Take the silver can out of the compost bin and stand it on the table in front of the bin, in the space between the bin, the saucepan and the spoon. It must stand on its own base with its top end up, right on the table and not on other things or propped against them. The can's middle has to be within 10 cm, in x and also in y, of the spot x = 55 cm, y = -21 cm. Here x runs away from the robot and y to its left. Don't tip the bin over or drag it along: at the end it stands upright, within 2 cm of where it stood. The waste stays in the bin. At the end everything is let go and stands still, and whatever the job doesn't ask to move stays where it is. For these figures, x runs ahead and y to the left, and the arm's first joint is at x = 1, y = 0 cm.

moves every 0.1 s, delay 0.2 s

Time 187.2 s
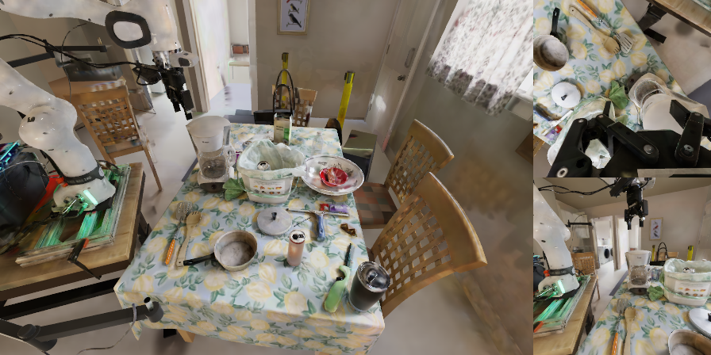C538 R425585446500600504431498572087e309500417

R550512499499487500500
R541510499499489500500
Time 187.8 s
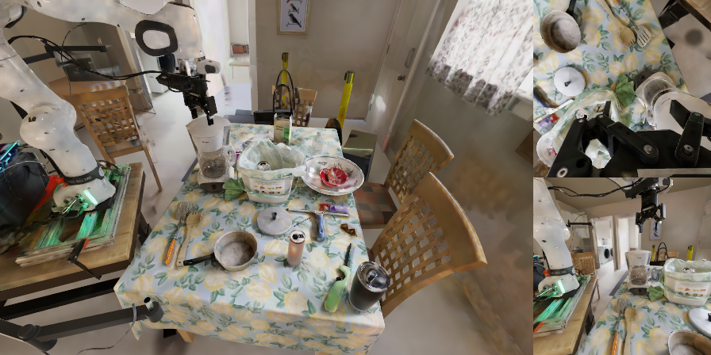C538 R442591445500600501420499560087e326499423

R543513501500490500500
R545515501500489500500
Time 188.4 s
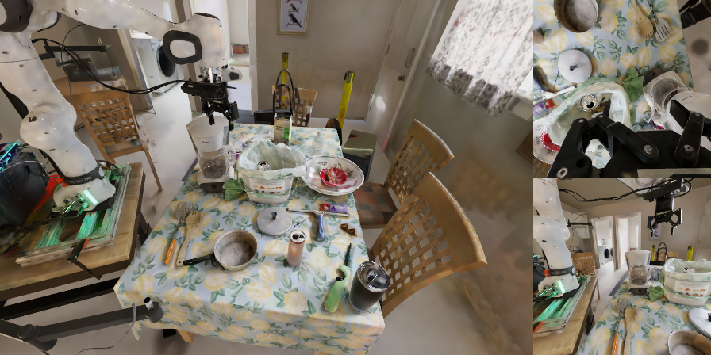C538 R457596446500600501412499548087e341502429

R549518499501488499500
R541515498501490499500
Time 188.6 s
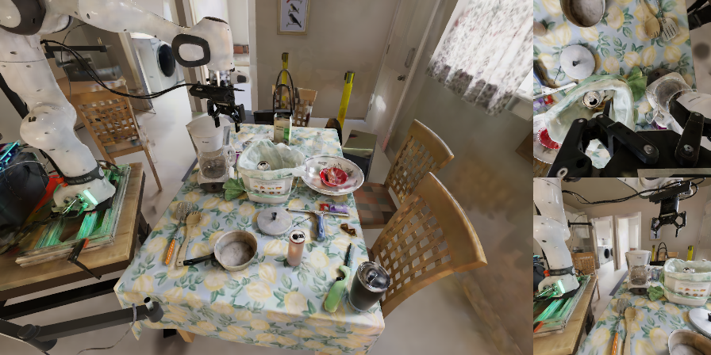C538 R463599446499600500409499542087e348505432

R542518498500489500500
R544519498500488500500
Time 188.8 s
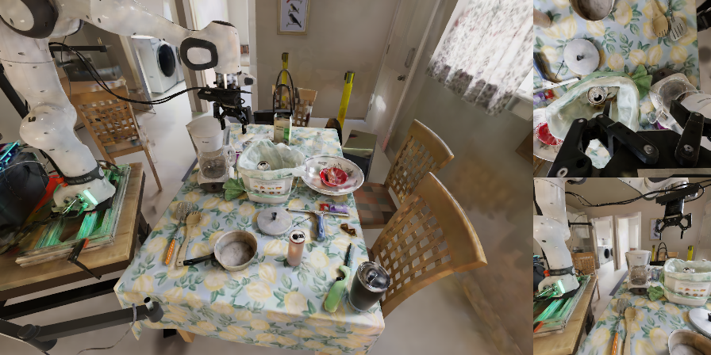C538 R469602446500600500407500537087e353507434

R546520500501488500500
R539518500501490500500
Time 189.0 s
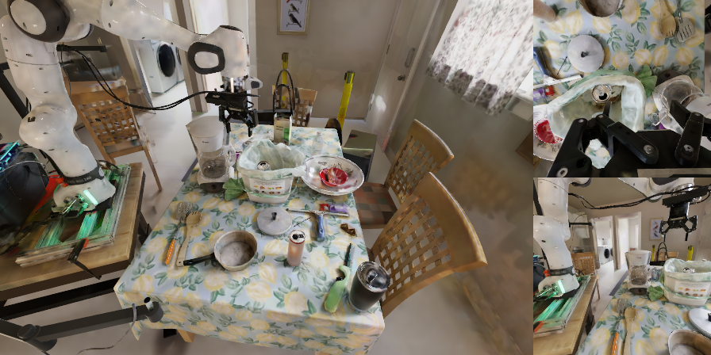C538 R473604446500600500406500534087e357509435

R535518500501491500500
R530515501501491501500
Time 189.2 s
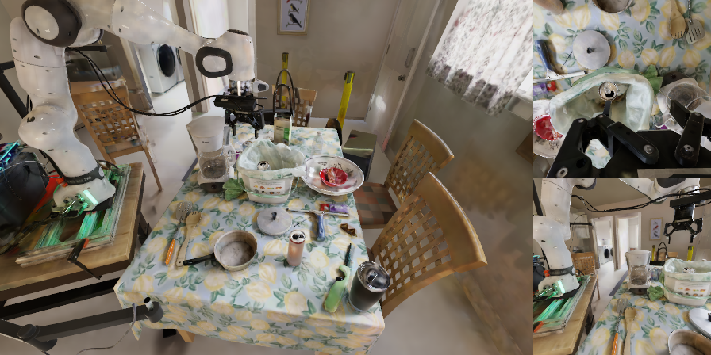C538 R480607446500600499404500528087e363513437

R526513502501492501500
R522510502501493501500
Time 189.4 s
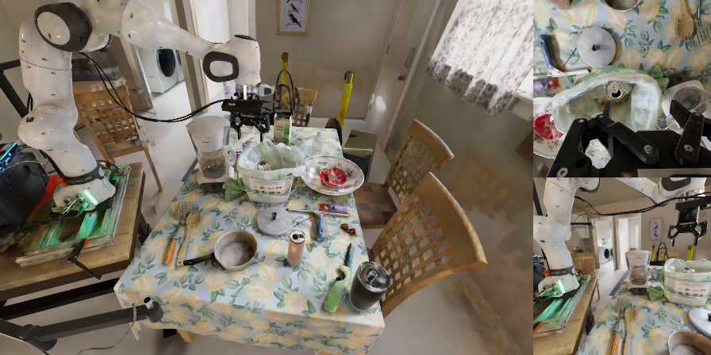C538 R484610446500600499403501524087e367516438

R518509502502494501500
R514507502502495502500
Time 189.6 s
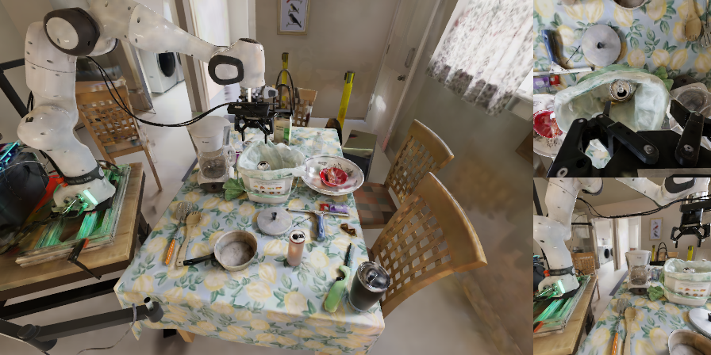C538 R488613446501600498402501520087e371519439

R511505501502496502500
R510504501502496502500
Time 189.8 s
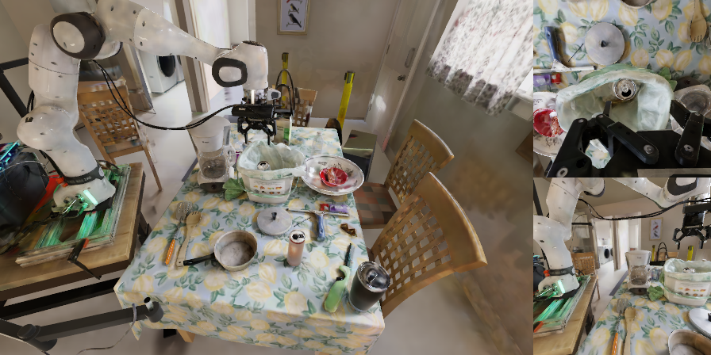C538 R491614446501600498402501518087e373521439

R509504501502496502500
R509505501502496502500
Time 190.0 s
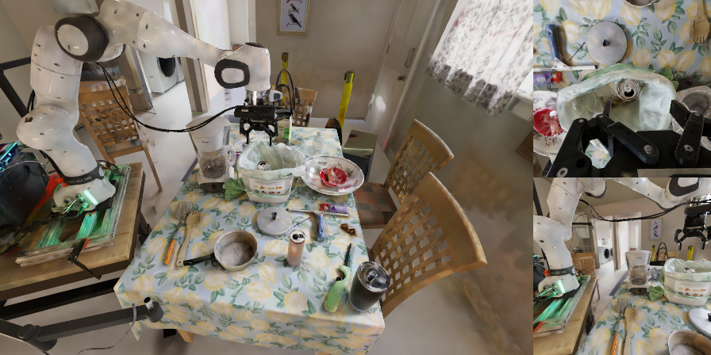C538 R492615446501600498401501517087e374523439

R506504501502497501500
R504503502502497501500
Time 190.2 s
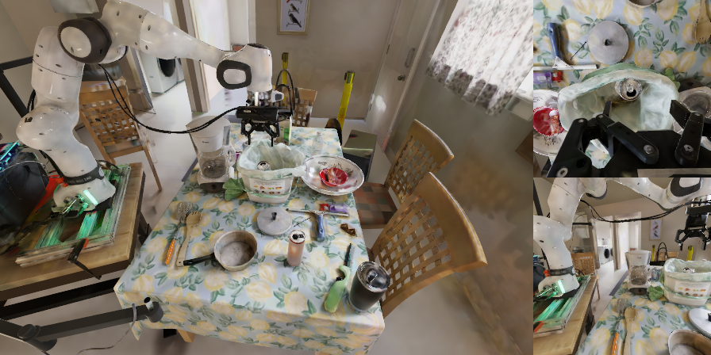C538 R494616446501600498401501515087e376524439

R502501502502498501500
R501499502502498501500
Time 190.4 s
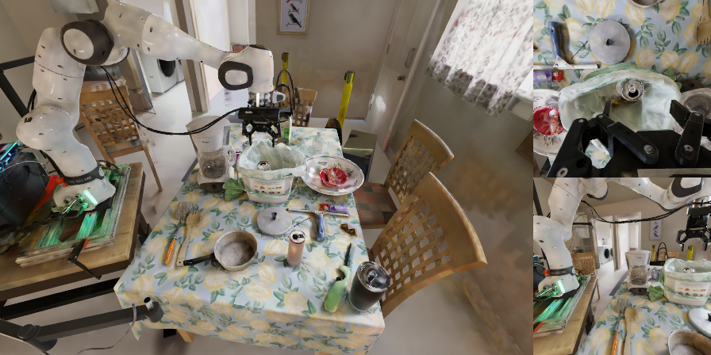C538 R495616446501600498401501514087e377525439

R501499502502498501500
R500499501502499502500
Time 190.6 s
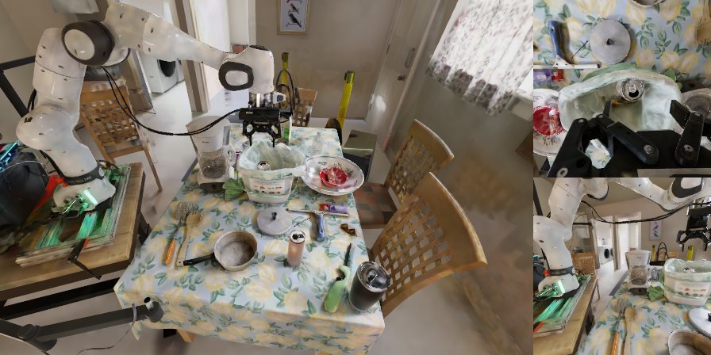C538 R495617446501600498401501514087e377525439

hold
hold
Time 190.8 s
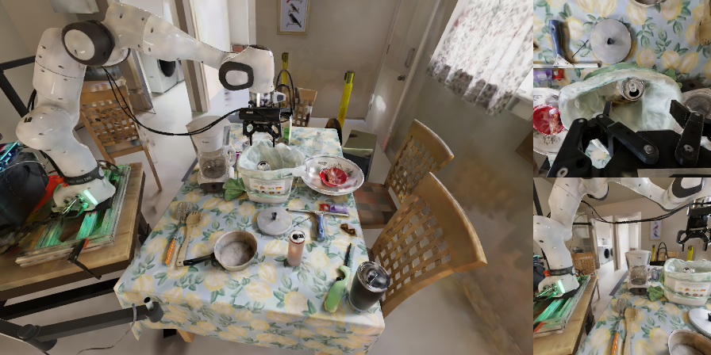C538 R495616446501600498401501513087e377525439

hold
hold
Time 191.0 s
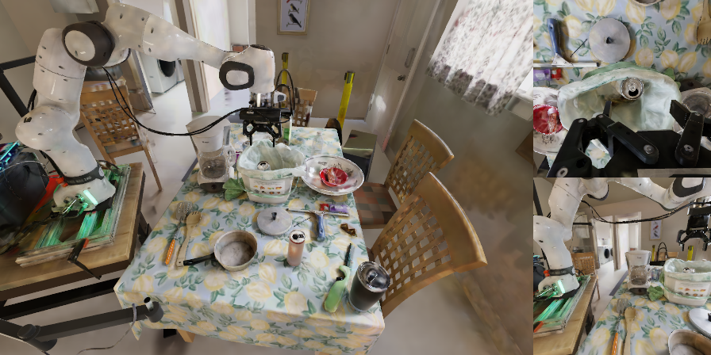C538 R495616446500600499401500513087e377526439

hold
hold
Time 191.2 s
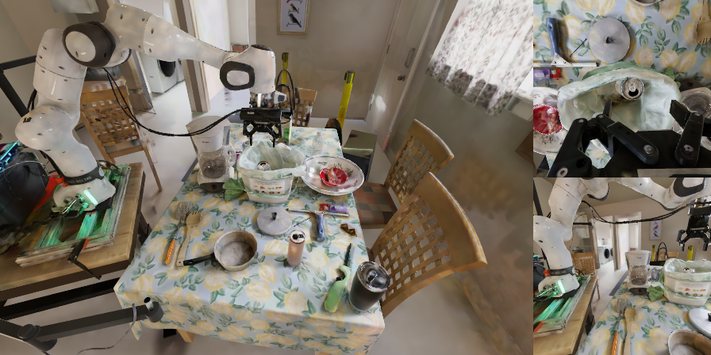C538 R495616446499600500401499513087e378526439

hold
hold
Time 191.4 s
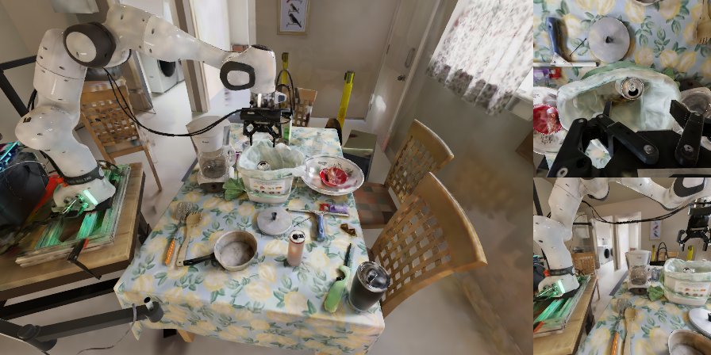C538 R495617446499600500401499513087e378526439

hold
R499515500505500496500
R499529500510500493500
R499543499514501490500
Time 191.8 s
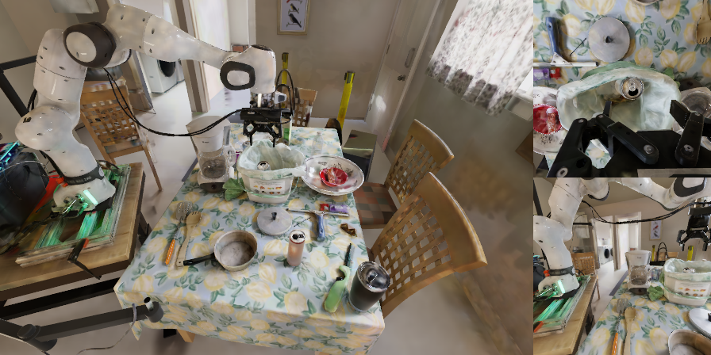C538 R495617447499600500401499513087e378526439

R496550497515501489500
R493541497512501490500
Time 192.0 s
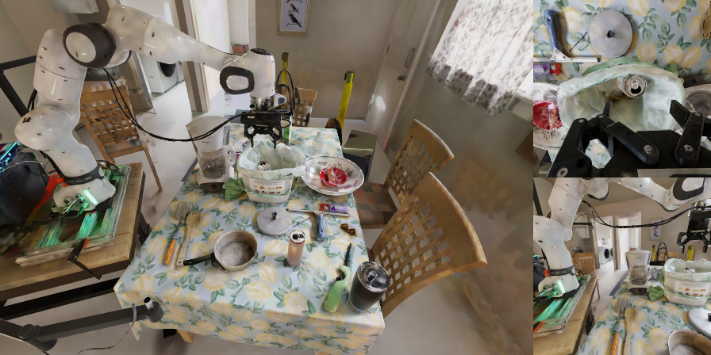C538 R496621447502600506401502513087e378526438

R493536500510501491500
R494530504508501492500
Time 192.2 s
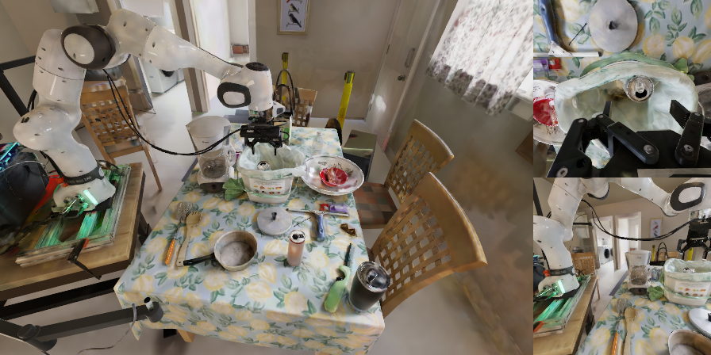C538 R497629447507599514401505514087e379526436

R496527505506500493500
R496519503503500495500
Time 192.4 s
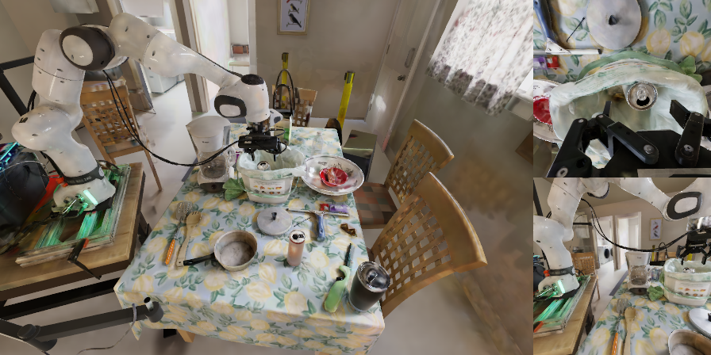C538 R497634447510598520401508515087e379526434

R498518502501500497500
R499515501
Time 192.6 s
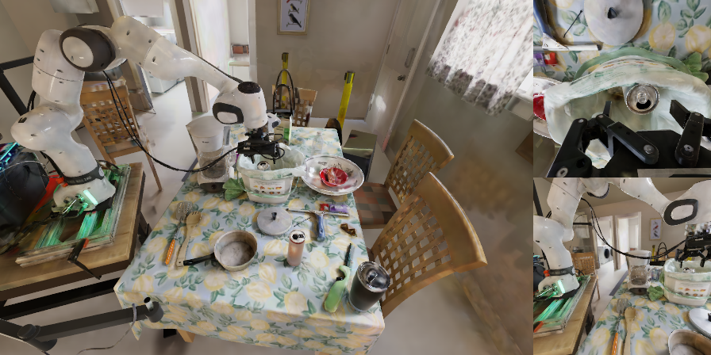C538 R496638448513596523402509515087e379527433

R500515501
R501514501
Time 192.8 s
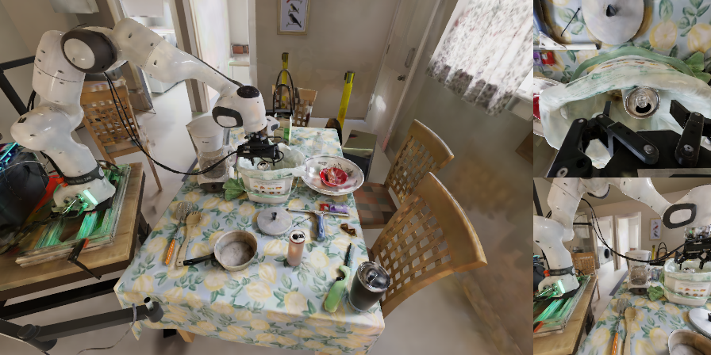C538 R496641449513596524402509515087e380527433

R501511500
R501510499
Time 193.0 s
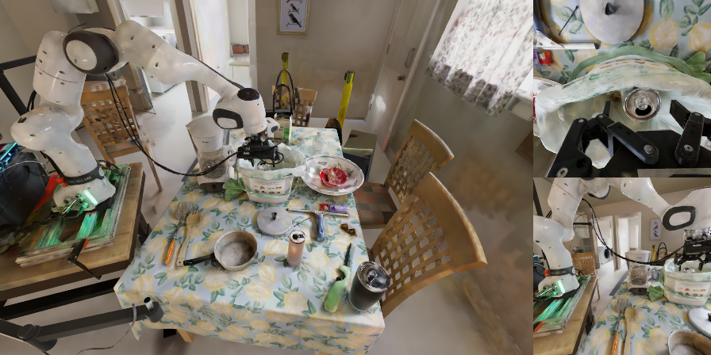C538 R496643449513596524402509515087e381528433

R502509499500500497500
R503510499500500497500
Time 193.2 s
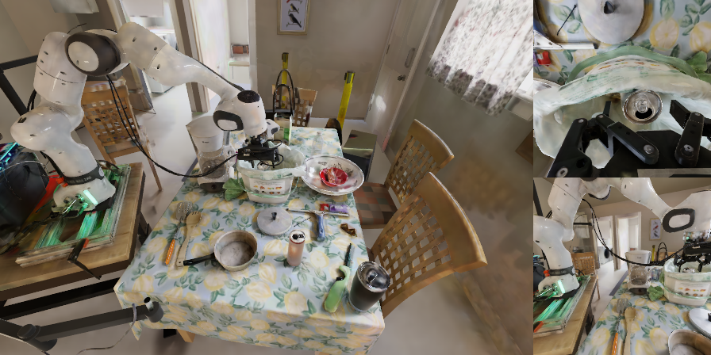C538 R496644450513596524402509515087e381529434

R503511499
R502508499
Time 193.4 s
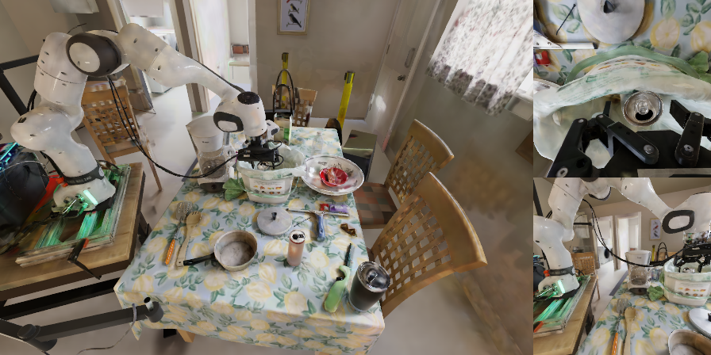C538 R496645450513596524402509515087e382529434

R502505499
R502503498
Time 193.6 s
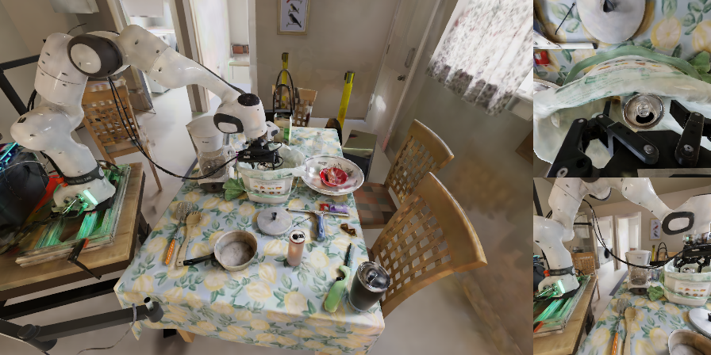C538 R496647450513596524402510515087e382530434

R503501498
R502501498
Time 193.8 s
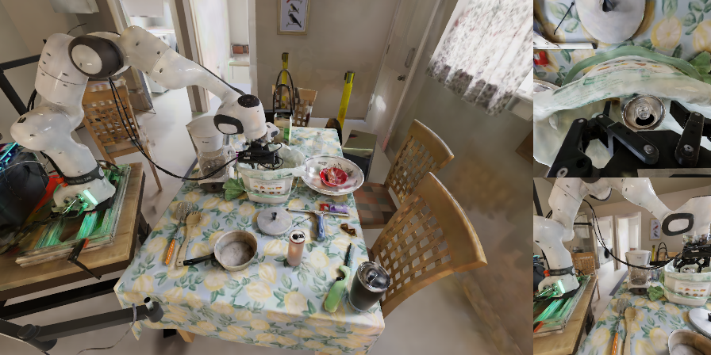C538 R496647450513596524402509515087e382530434

R501501498
R499502499
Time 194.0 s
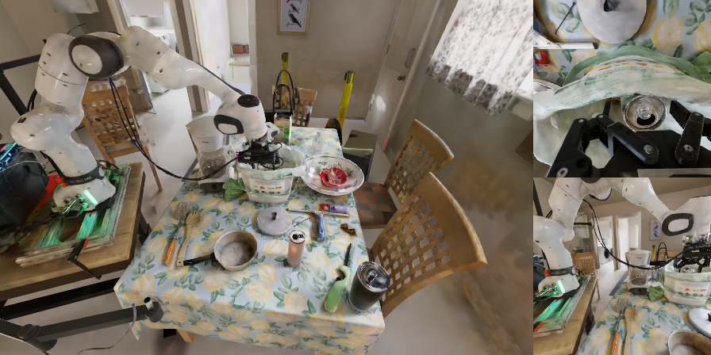C538 R497647450514596524402510515087e382530434

R498502499
R497501499
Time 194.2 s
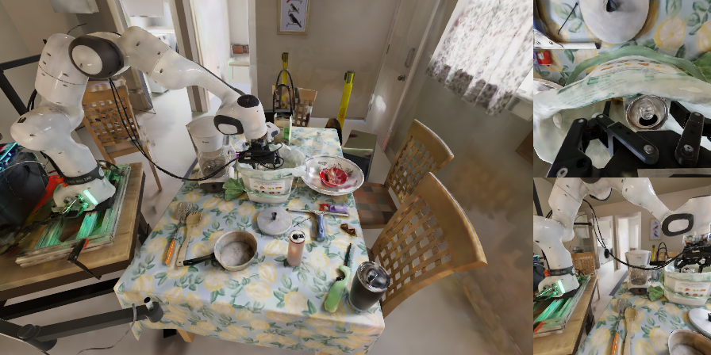C538 R498647450515596524402512515087e382531433

R497500500
R498499500
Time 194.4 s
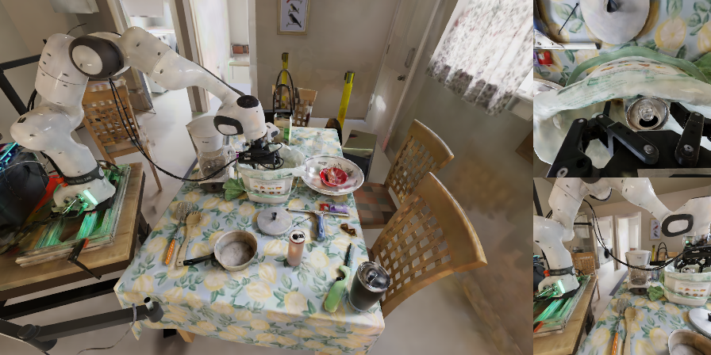C538 R498648450515596524402512515087e383531433

R498498500
R499498500
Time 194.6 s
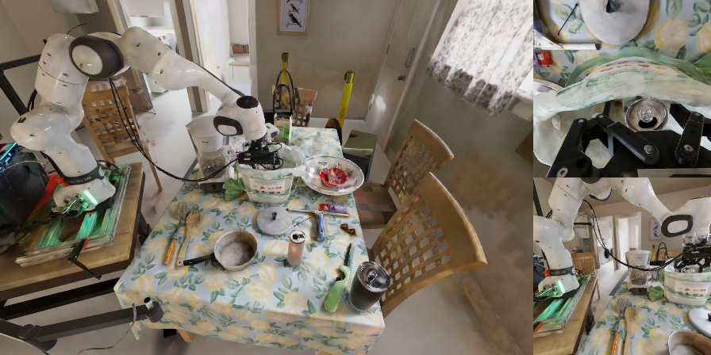C538 R497648450515596524402512515087e383531433

R499498500
R499498500500500500460
R499498500500500500460
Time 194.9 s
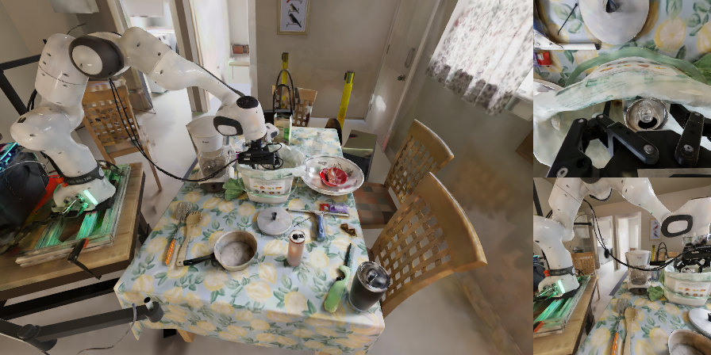C538 R497648450515596524402512515087e383531433

R499498500500500500460
R499498500500500500460
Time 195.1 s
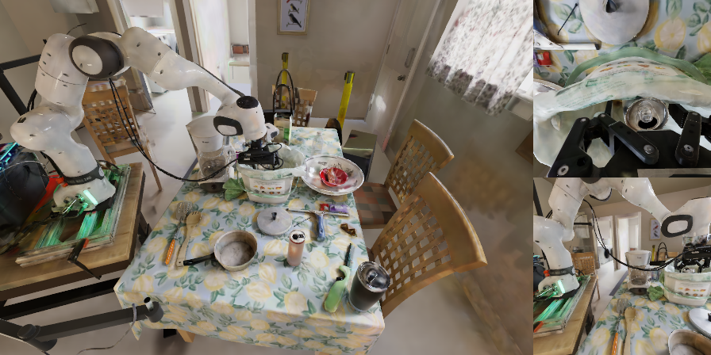C538 R497648450515596524402512515084e383531433

R499498500500500500460
R499499500500500500460
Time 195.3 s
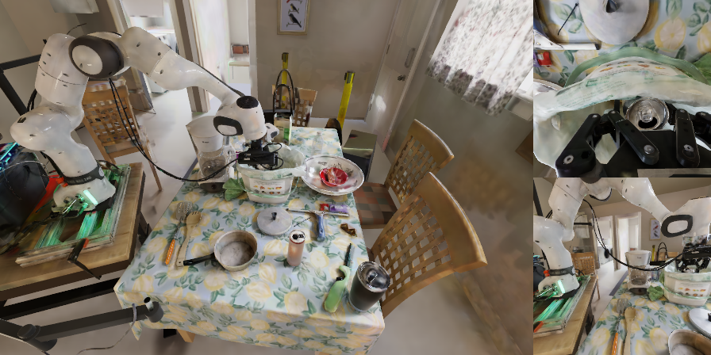C538 R497648450515596524402512515060e382531433

R499499500500500500460
R499500500500500500460
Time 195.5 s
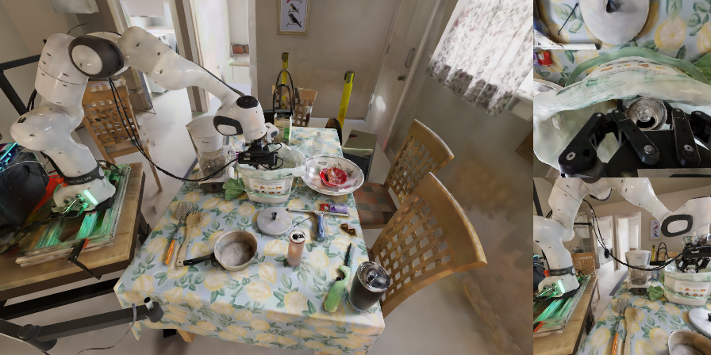C538 R497648450515596524402512515056e382530433

hold
hold
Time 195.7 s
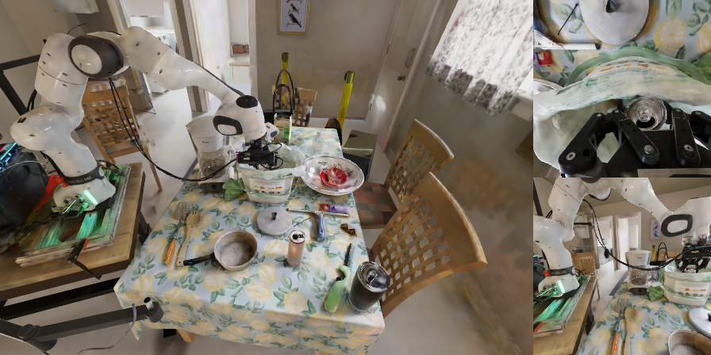C538 R497648450515596524402512515056e382530433

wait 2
R500488500
R500476500
R500457500
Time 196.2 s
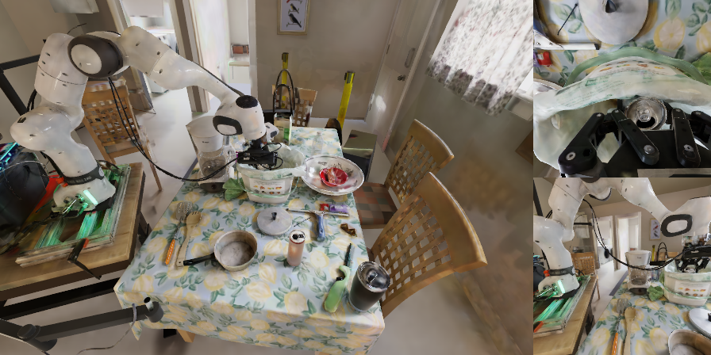C538 R497648450515596524402512515056e382530433

R498443499
R495431498496500505490
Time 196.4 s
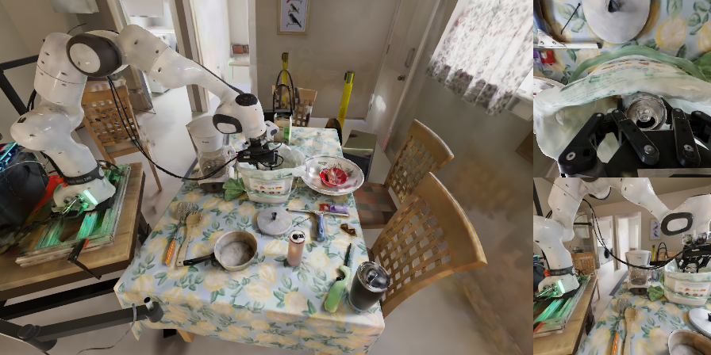C538 R498644450517596524402513515056e381529433

R493424495492501508490
R493423492486501511490
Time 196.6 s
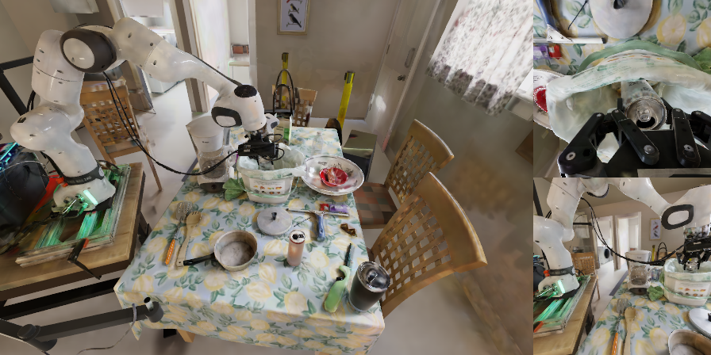C538 R498636451517595525402514514056e378526433

R493424491482501513490
R493433490480501513490
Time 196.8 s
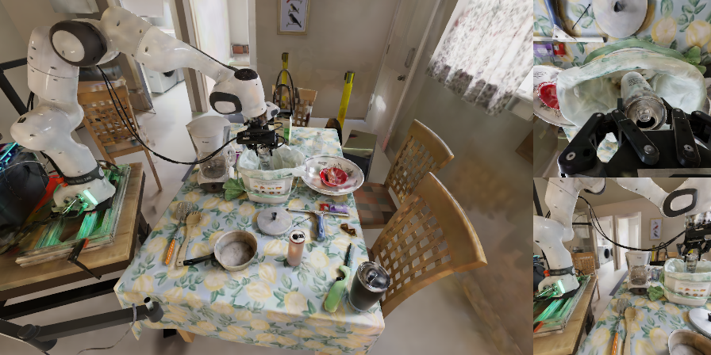C538 R497624450514596523402512513056e375522433

R495441489480502513490
R499464489485503509490
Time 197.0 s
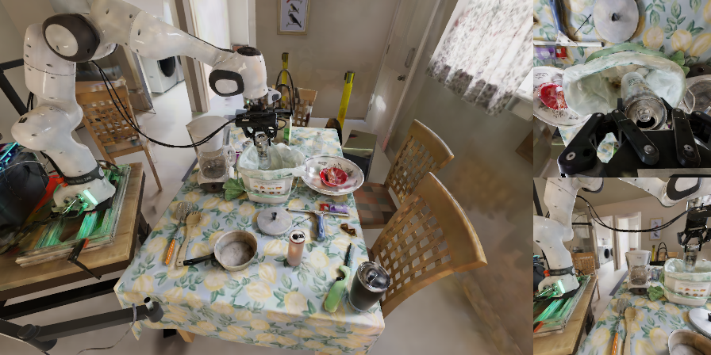C538 R495612449508598516401507511056e372520433

R504483490489503506490
R507499491493503503490
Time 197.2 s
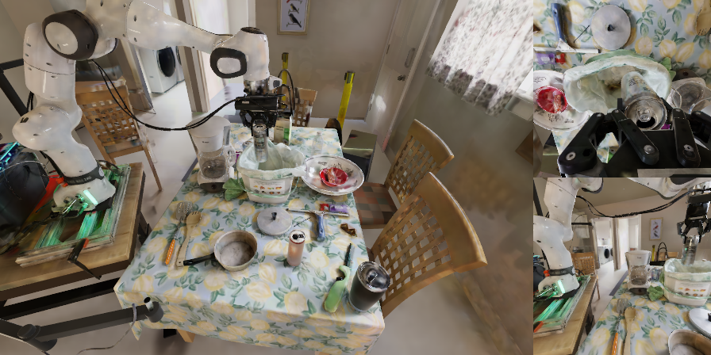C538 R492602449503600508400502509056e372519435

R508507492494504503490
R507507493494503502490
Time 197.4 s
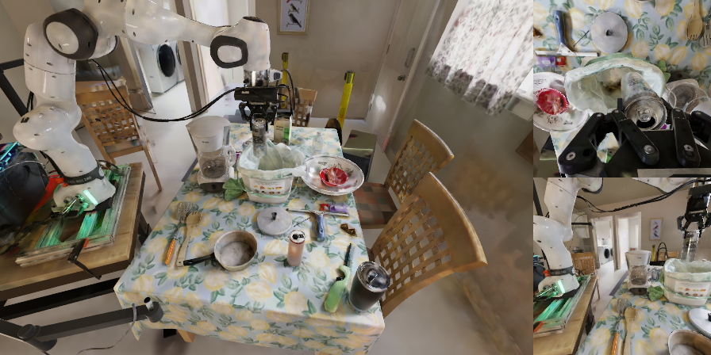C538 R492598448501600506400501509056e372519435

R507505495494503502490
R508501497496502501490
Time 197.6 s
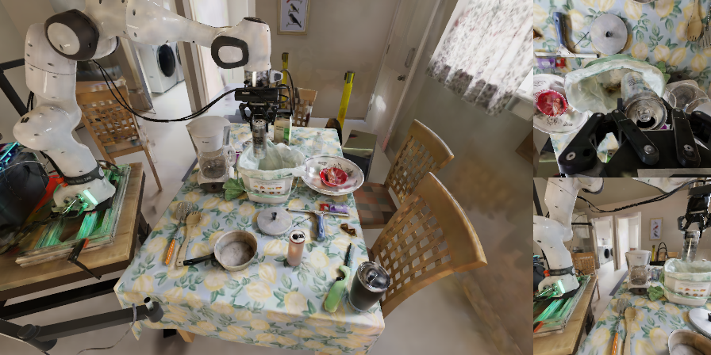C538 R492599448501600505400500510056e372520435

R507497500497502500490
R506494500
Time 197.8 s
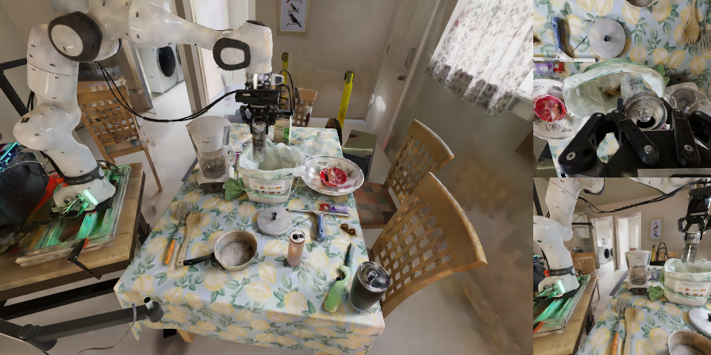C538 R492601447499600502401499511056e374521436

R503494500
R501496499
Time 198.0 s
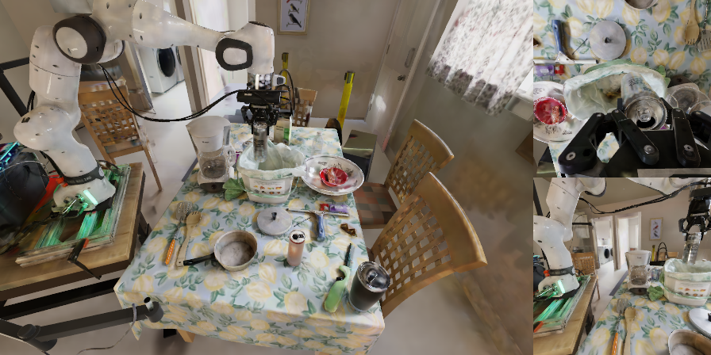C538 R493601447499600500401499512056e375523437

hold
R498501499
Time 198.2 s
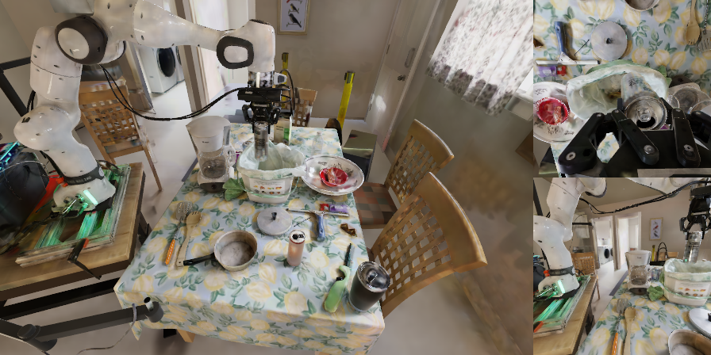C538 R494600447499600500401499513056e375523437

R498502500
R498502500
